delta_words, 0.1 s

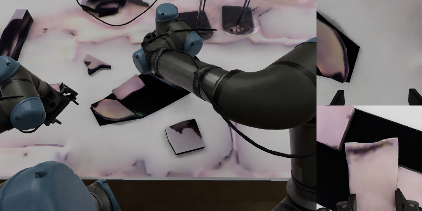R 20 780 631, -2 100 1, 51 0 86, 54. L -345 730 405, 18 98 11, -62 20 -76, 87. Camera 862, -1 86 51, 100 1 0

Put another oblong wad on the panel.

R left 29 down 9 near 32 ccw 19 tipright 1 close 40 L right 0 open 1
